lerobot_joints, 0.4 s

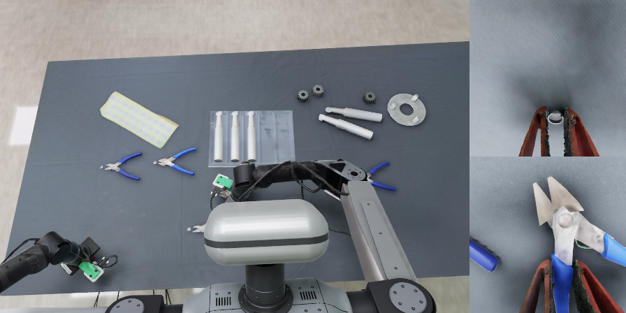R joints 14 173 -81 -32 -86 35, 364 28 20, 5 10 -99, 84 -54 -1, 14. L joints 2 90 -59 27 53 96, 206 511 14, 0 0 -100, -69 72 0, 10. Camera 28 43 1165, 39 -1 -92, -7 -100 -2
{"right_j1.pos": 13.9, "right_j2.pos": 173.2, "right_j3.pos": -80.6, "right_j4.pos": -32.2, "right_j5.pos": -86.0, "right_j6.pos": 35.3, "right_grip.pos": 17, "left_j1.pos": 1.6, "left_j2.pos": 89.7, "left_j3.pos": -59.0, "left_j4.pos": 27.0, "left_j5.pos": 53.2, "left_j6.pos": 95.8, "left_grip.pos": 13}

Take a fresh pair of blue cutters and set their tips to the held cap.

{"right_j1.pos": 13.5, "right_j2.pos": 173.0, "right_j3.pos": -80.9, "right_j4.pos": -32.2, "right_j5.pos": -87.1, "right_j6.pos": 35.2, "right_grip.pos": 0, "left_j1.pos": 1.4, "left_j2.pos": 89.5, "left_j3.pos": -59.0, "left_j4.pos": 27.1, "left_j5.pos": 52.8, "left_j6.pos": 95.9, "left_grip.pos": 0}
